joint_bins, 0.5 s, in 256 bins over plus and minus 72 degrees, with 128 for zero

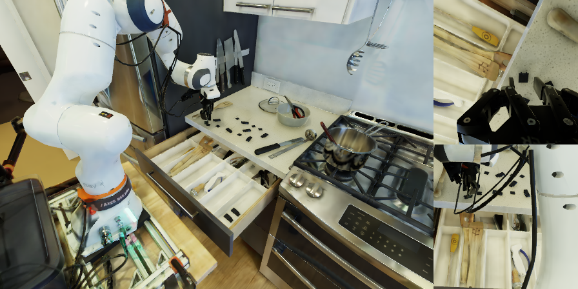R joints 28 36 -10 -111 14 147 74, 595 193 33, 2 3 -100, 92 40 3, 38. Camera -77 -525 638, 56 55 -62, 69 -72 -1

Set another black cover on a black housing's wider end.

128 130 128 129 128 129 128 111
